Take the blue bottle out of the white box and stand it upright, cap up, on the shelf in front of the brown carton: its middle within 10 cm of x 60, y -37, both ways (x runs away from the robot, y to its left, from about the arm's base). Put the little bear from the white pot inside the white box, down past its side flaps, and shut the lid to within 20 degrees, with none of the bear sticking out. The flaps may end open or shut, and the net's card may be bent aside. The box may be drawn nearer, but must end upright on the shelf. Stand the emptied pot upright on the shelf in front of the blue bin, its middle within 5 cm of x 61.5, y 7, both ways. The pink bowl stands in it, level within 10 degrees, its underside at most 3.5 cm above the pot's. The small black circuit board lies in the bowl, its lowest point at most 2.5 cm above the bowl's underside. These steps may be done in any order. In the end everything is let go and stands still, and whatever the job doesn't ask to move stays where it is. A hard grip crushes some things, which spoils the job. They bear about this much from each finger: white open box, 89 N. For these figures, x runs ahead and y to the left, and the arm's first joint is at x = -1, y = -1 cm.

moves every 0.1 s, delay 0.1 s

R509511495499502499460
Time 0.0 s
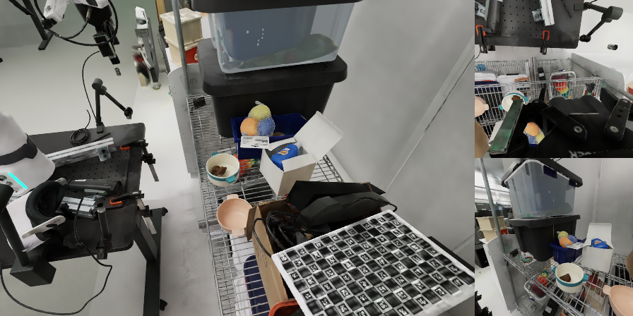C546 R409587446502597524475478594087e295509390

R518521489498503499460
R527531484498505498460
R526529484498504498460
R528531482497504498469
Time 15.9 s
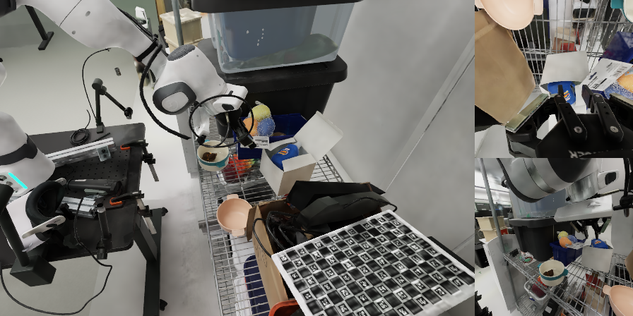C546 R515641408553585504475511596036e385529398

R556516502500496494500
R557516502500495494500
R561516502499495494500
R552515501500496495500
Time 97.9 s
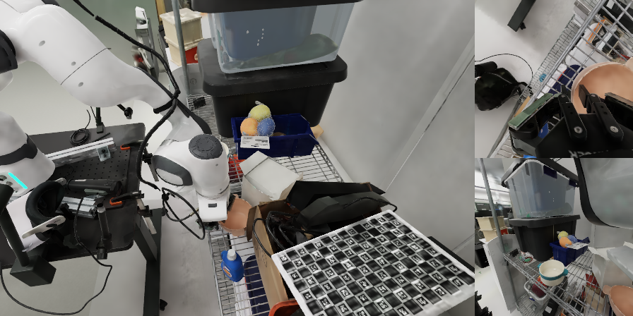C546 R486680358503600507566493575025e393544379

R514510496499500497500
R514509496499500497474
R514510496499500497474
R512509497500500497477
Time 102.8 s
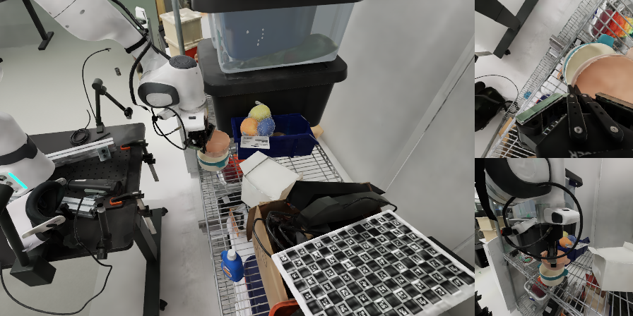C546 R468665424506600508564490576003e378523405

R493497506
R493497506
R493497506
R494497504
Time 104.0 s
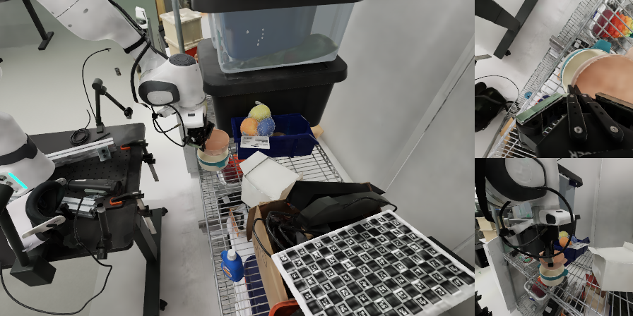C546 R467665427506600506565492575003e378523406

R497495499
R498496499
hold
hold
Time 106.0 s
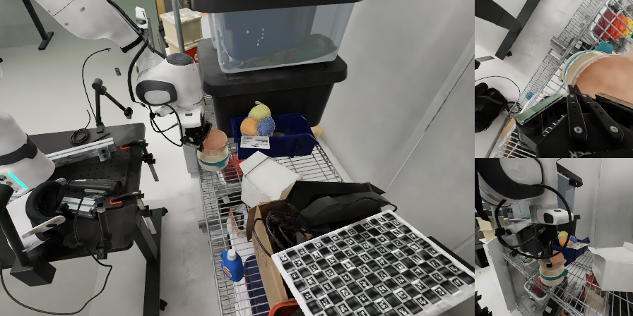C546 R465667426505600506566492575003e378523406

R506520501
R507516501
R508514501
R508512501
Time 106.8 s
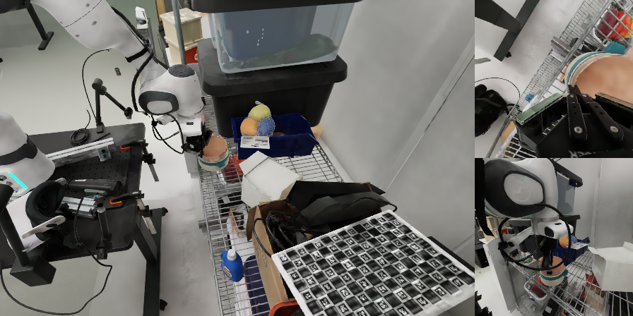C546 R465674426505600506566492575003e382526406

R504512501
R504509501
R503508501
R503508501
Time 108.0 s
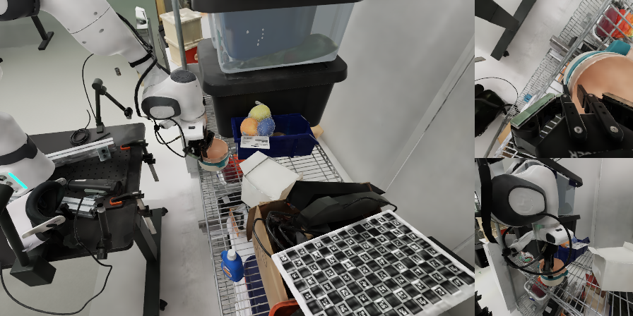C546 R467677427506600506565491575020e384529407

R499498499
R498498499
R498498499
R498498499
R498498499
R498498499
R498498499
R498498499
R498498499
R498498499
R497499499
R497499500
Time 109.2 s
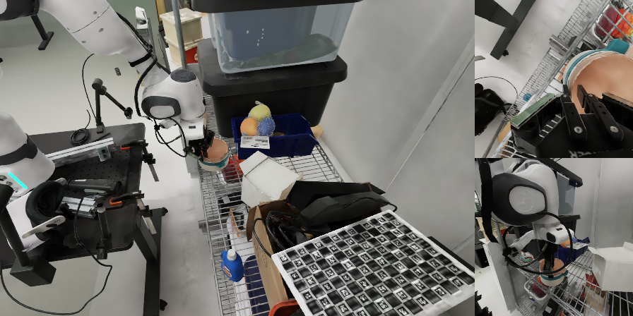C546 R467677427506600506565491575020e384529407

R498500500
hold
hold
hold
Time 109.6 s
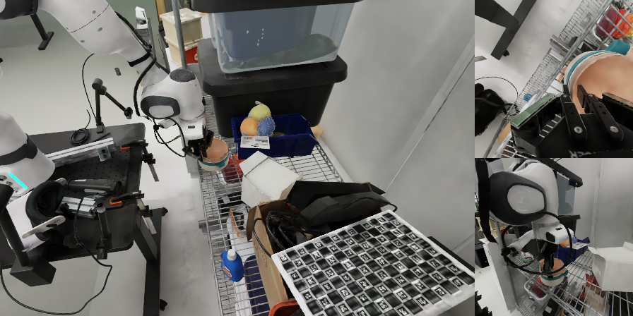C546 R466677426506600506565491575020e383528407

R499485500
R498471499
R489463504500500501516
R479460509500500502516
R469467517500501502513
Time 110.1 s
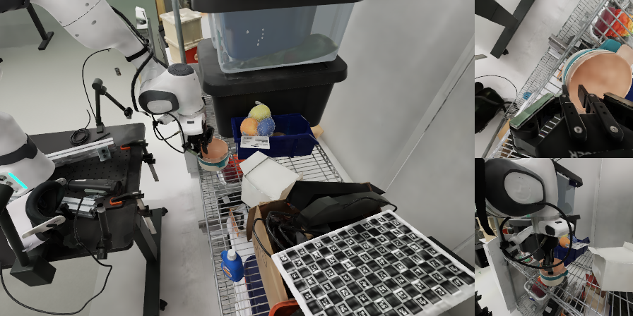C546 R466669427508600506565490576032e379524407

R464476521
R464485522
R470491519500502502500
R477493515500502502500
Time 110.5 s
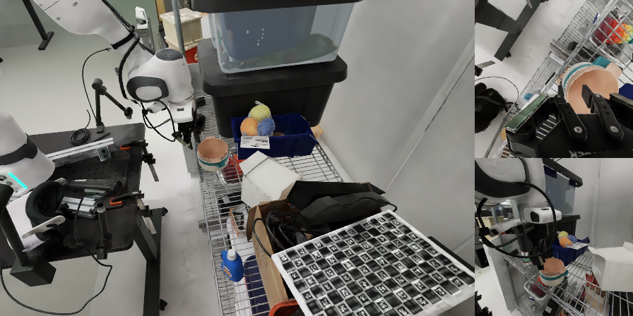C546 R457663432507600506563491577036e372518407

R483494512
R487494511500503501500
R489495510501503500500
R490495510501503500500
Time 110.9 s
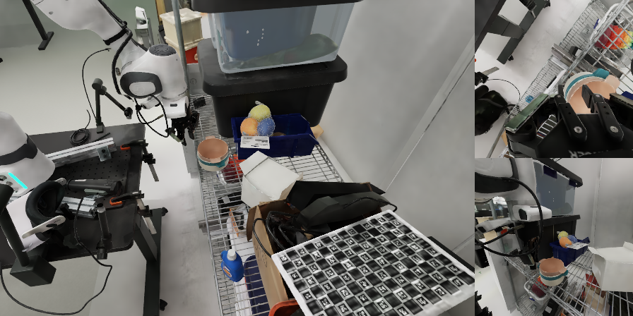C546 R453662435506600506563492577036e369516408

R493496508501503500500
R494496509500503500500
R495496510500503500500
R495497510500503500500
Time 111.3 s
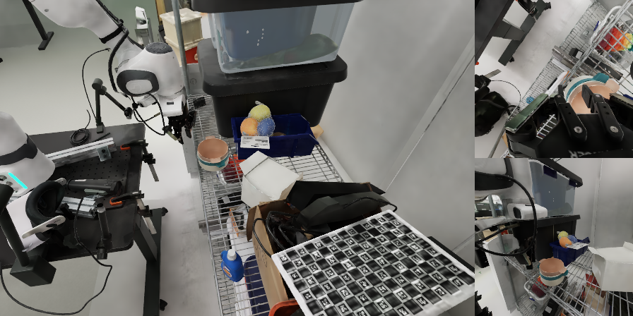C546 R450661436505600506563492577036e367515408

R497497508500503500500
R499498505500503500500
R500498504500503500500
R501498503
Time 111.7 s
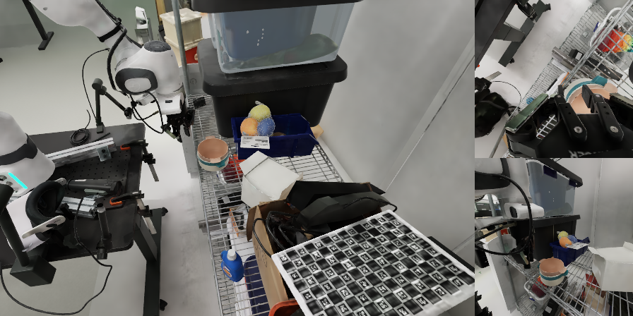C546 R449661437505600506563492577036e367515409

R501499503
R501499503
R501499503
R501499502
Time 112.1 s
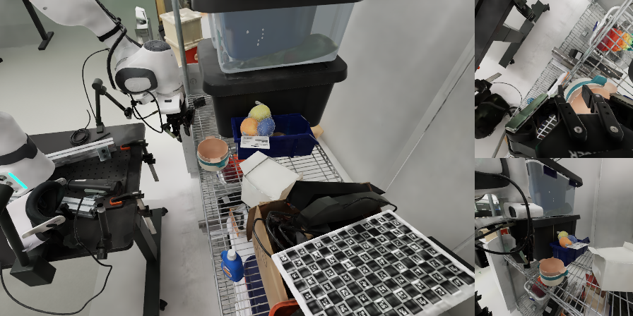C546 R449660437506600506565492575036e366515409

hold
hold
hold
hold
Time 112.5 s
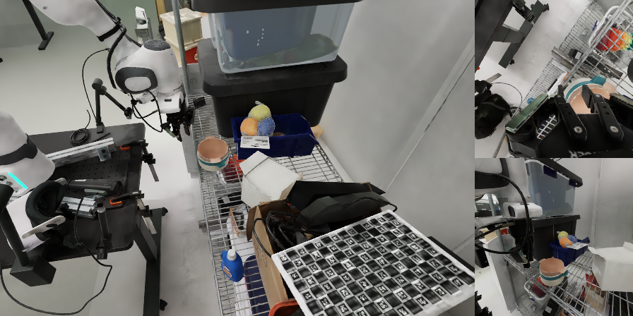C546 R449660438506600506565492575036e366515409

R501501501e502501500
R502502504499497499500e503502501
R504504510498494499500e506504502
R506506517498490498500e510507503
R509509524497487498500e514510505
R511514530496483497500e520514507
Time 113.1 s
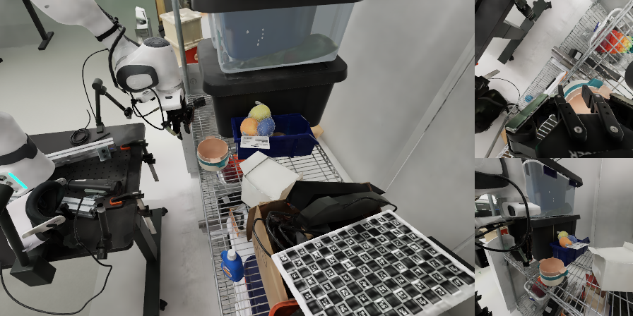C546 R449660441507600504558493581036e367515409

R513519536495480497500e525518508
R514522543495478496500e529522510
R515524549496476495500e532525510
R515525555497474495500e533527511
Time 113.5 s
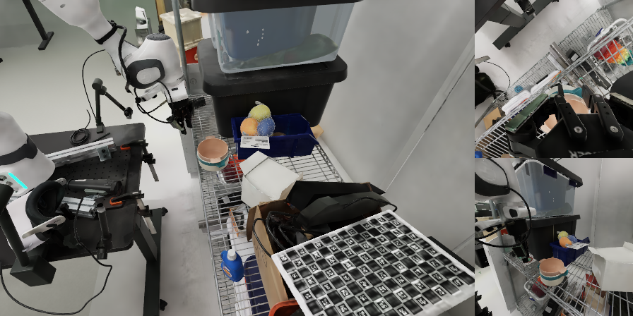C546 R451662452511599499538497592036e371518412

R514525561498472494500e534529511
R513525565499471493500e534532511
R511525570500470492500e534534510
R509525573501470491500e534535510
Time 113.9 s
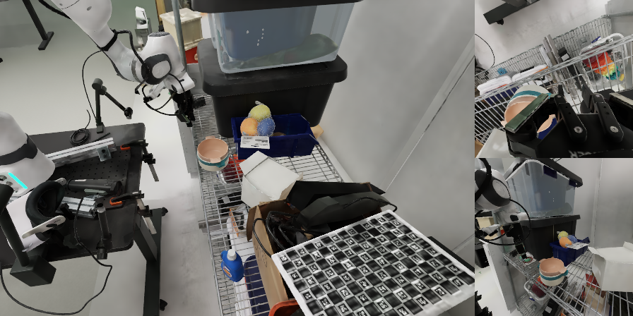C546 R453666470520598498509500600036e377524415

R507523575503470491500e534537509
R504522576504471491500e532538509
R502519576506471491500e531538508
R500517575507472491500e529538507
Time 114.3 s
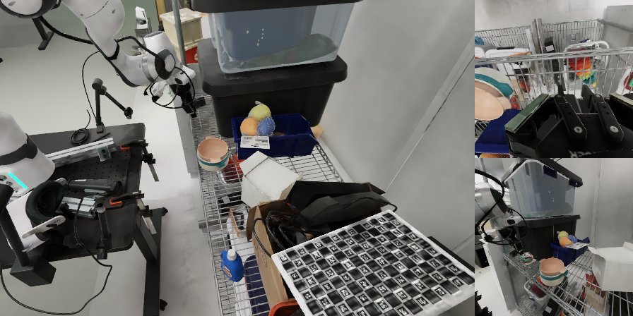C546 R452670491530595505477502597036e383531419

R498515572507474491500e528538506
R497513569508476491500e526538506
R495511565508477492500e524537505
R495509560509479493500e522536505
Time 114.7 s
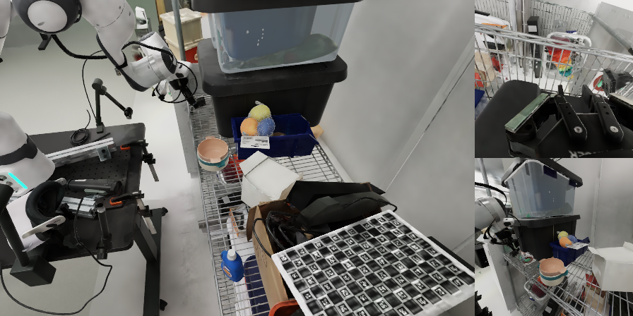C546 R450671510539590518452503588036e388539421

R495508555509481494500e520534504
R495507549508484495500e518532503
R495507542507486496500e516529502
R495506535507489497500e514526501
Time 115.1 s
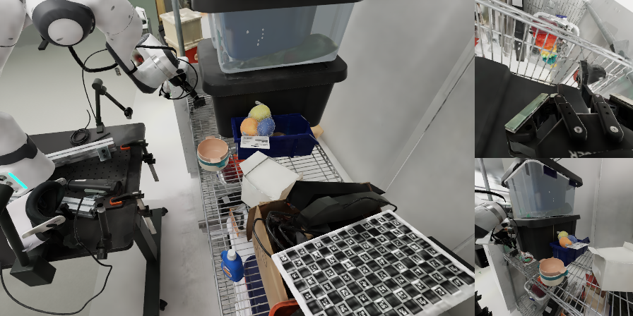C546 R449670525542585530438503578036e392545423

R496507527506491499500e512522500
R497507519505494500500e510518499
R498508512504496502500e508515499
R498508507503497502500
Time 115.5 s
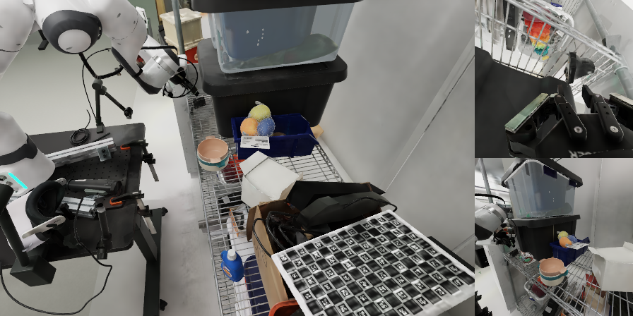C546 R448670530544583536433503574036e394548423

R498507505503498503500
R497507504502498503500
R496507504502498503500
R497507503502499503500
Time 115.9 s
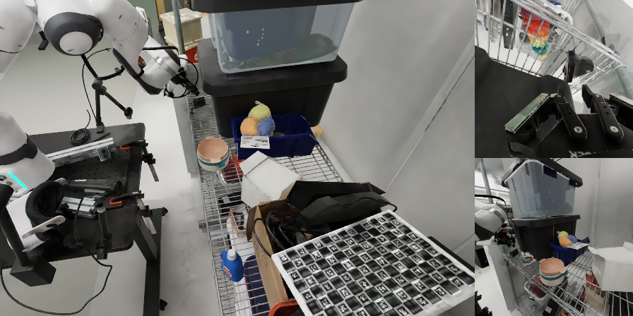C546 R448670531543583537432502574036e394549423

R498506502
R499504501
hold
hold
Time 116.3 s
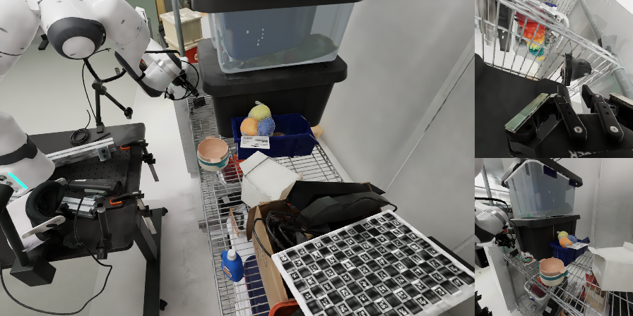C546 R448672532540583538432499574036e395551423

R500498500
R500498500
hold
R500499498
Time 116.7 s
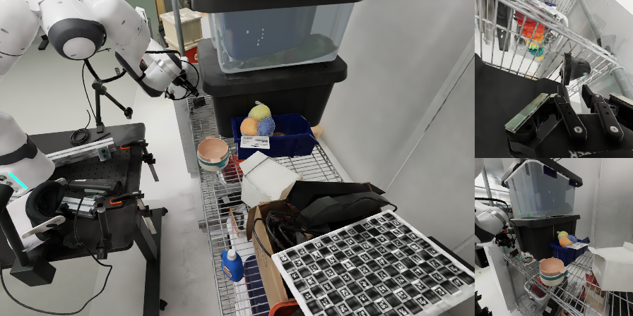C546 R448672532540583539432499573036e395551423

R500499498
R500499498
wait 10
R505508501499501499500
R509515503499502499500
R512520504499503499500
R512525506499503499500
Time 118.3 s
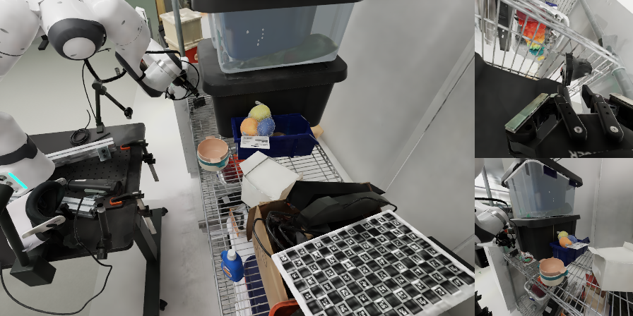C546 R449673531541583538432500574036e395552423

R510526508
R508526509
R507524509
R507522509
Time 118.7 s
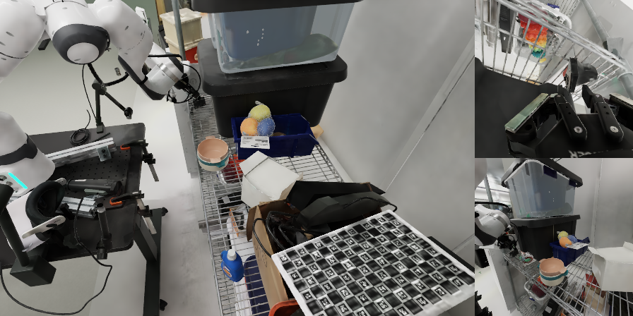C546 R450677531541583537433501574036e396555424

R507517509
R506516508
R506517508
R506517507
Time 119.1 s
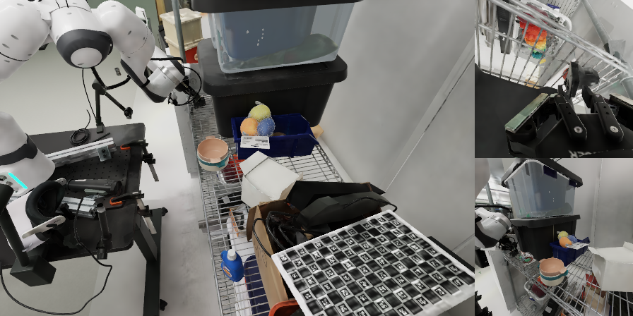C546 R450680531541583537432501574036e397557425

R505515507501503499500
R505513507501503499500
R505511507501503499500
R505509507
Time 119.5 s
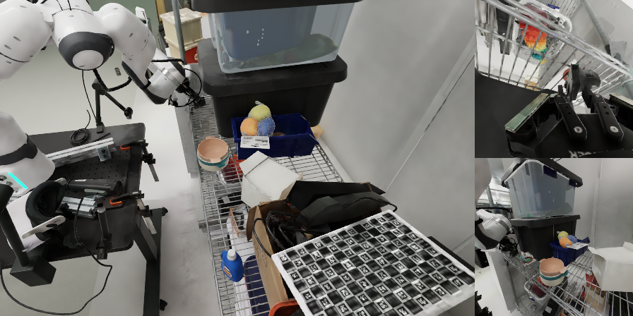C546 R450681532541583537432500574036e398559425

R505509507500503499464
R504509506500502499464
R502507505500501500467
R502504503500501500477
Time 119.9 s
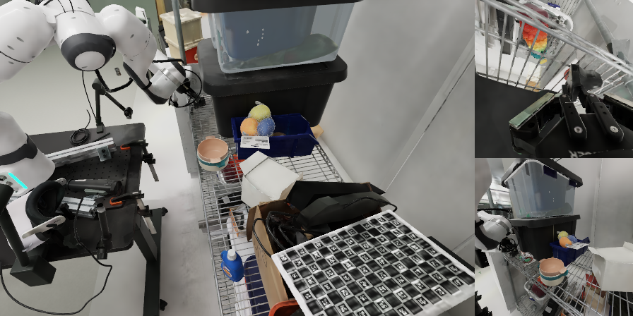C546 R451683533543583536434501575015e397560426

R502502500500500500484
R501502499500500500484
R500502498500500501484
R500502498
R500502498
R500501498
R500501498
R500501498
R500501498
R500501498
R500501498
R500501498
R500501498
R500501498
R500501498
R497483494
R494464489
R492448483
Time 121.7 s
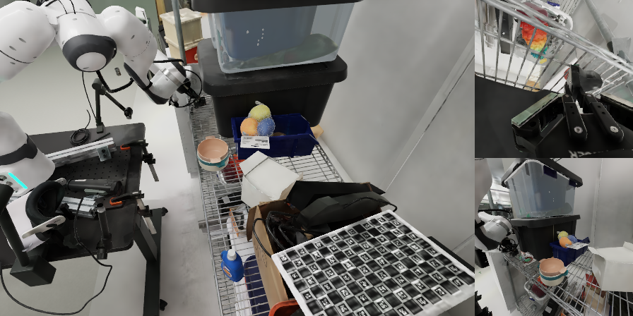C546 R452683533543583536435500576015e397559426

R488433478500499500490
R486432466499501499490
R485438455498502499490
R486453445497504500490
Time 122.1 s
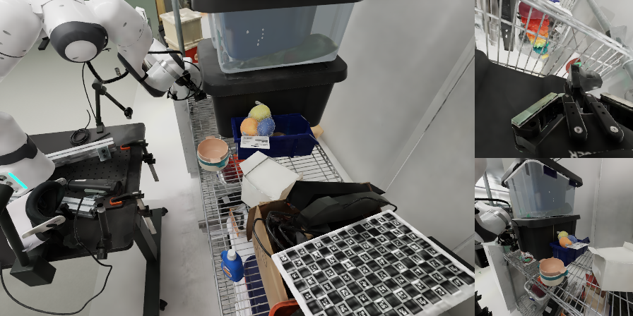C546 R453668529544582536437500577015e395550421

R487465440498507501490
R487475443499507501490
R488480444499508501490
R490483445499508500490
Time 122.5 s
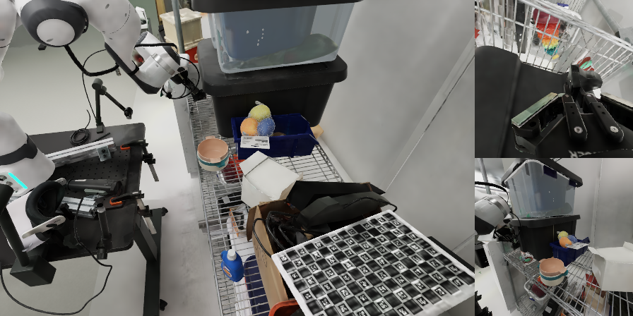C546 R454662514546583532443500582015e391539414

R492483444499508500490
R492484457500505499490
R493483457500505499490
R493483455500506499490
